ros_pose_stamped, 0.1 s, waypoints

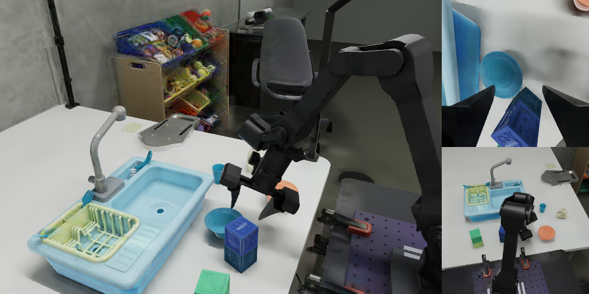R 378 -118 89, 35 10 -93, -90 -24 -37, 68. Camera 174 500 637, 35 -79 -50, -92 -40 0
pose: {position: {x: 0.3777, y: -0.1176, z: 0.0890}, orientation: {x: -0.779, y: 0.599, z: -0.113, w: 0.150}}
gripper: {position: 0.0676}

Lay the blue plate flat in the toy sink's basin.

pose: {position: {x: 0.3777, y: -0.1178, z: 0.0831}, orientation: {x: -0.779, y: 0.599, z: -0.113, w: 0.149}}
gripper: {position: 0.0280}
